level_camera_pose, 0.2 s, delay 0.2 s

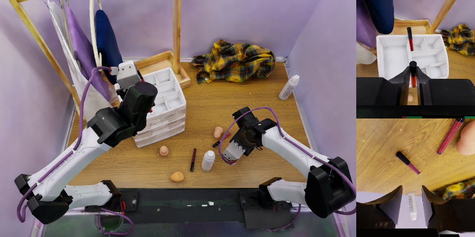R 297 876 415, 7 96 28, -75 -14 64, 38. L -121 608 446, -11 33 94, 96 -22 19, 12. Camera 958, 0 87 50, 100 0 0
R574719354507596528425486564038 L470652362489533594596478519012

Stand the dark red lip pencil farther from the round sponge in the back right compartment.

R576726351516597520422500562039 L470645364487524596594474520000
